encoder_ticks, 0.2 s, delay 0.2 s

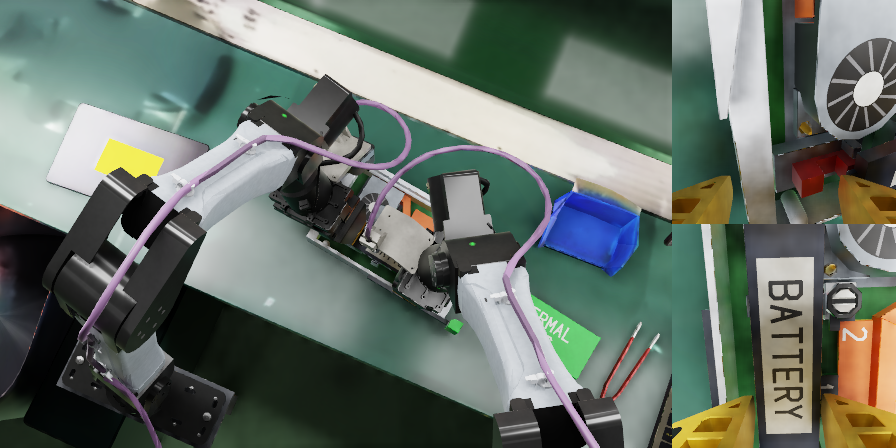R joints 31 101 60 -38 -12 -49, 270 -27 38, 4 27 -96, 99 -15 0, 29. L joints -14 104 61 -45 20 -5, 287 100 32, -6 -34 -94, -15 -93 35, 50. Camera 57 -7 1064, 22 9 -97, 39 -92 0
2403,3199,2728,1614,1913,1488,29,1888,3234,2743,1532,2278,1988,50

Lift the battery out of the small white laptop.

2402,3202,2738,1607,1909,1486,19,1887,3235,2730,1555,2271,1976,50
